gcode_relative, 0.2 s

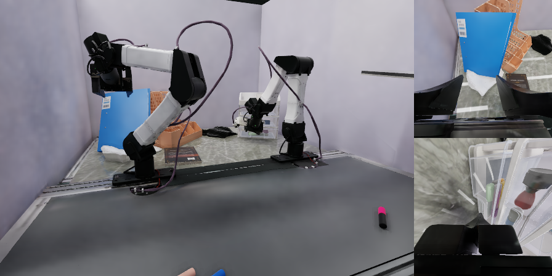R 351 -340 40, 70 -25 -67, 59 -34 73, 0. L 229 390 281, 95 -7 -30, -7 -100 0, 86. Camera -677 316 307, 92 -31 -24, -32 -95 0

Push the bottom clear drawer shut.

T1 G91 G1 X0.0 Y0.0 Z0.0 A0.2 B0.0 C0.0 S0.0
T2 G91 G1 X0.0 Y0.0 Z0.0 A0.0 B0.0 C0.0 S86.8
